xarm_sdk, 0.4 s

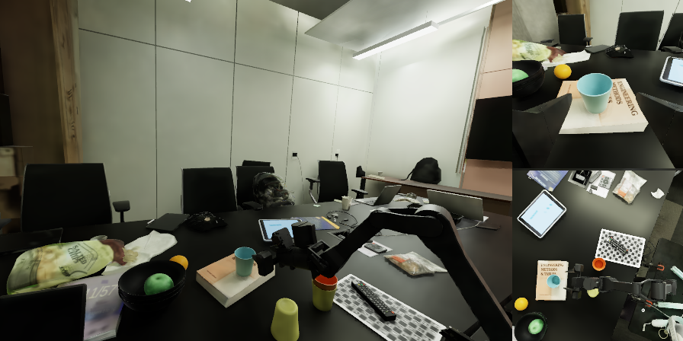R 552 195 147, 91 31 -29, 32 -95 1, 86. Camera -30 534 518, 89 -44 -13, -44 -90 6
arm.set_servo_cartesian([552.2, 195.3, 147.0, 178.5, -72.9, 20.3])
arm.set_gripper_position(846)

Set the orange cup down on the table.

arm.set_servo_cartesian([459.7, 118.6, 134.1, 178.4, -72.8, 13.8])
arm.set_gripper_position(850)
